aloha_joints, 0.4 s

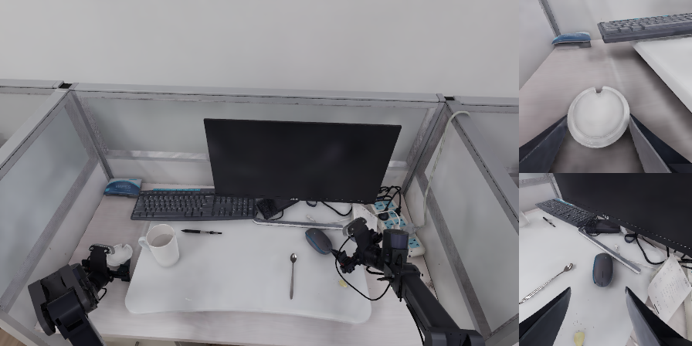R joints 1 95 63 -5 -36 -25, 452 -190 161, 61 60 -52, 70 -72 -1, 78. L joints 45 121 51 37 41 23, 408 543 13, 90 -4 -43, -3 -100 2, 87. Camera -114 0 1009, 70 7 -71, 11 -99 0
[0.790, 2.106, 0.884, 0.642, 0.722, 0.406, 0.99, 0.025, 1.661, 1.106, -0.094, -0.627, -0.430, 0.88]

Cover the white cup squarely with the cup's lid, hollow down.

[0.787, 2.101, 0.886, 0.650, 0.726, 0.410, 0.52, 0.025, 1.661, 1.106, -0.094, -0.627, -0.430, 0.89]
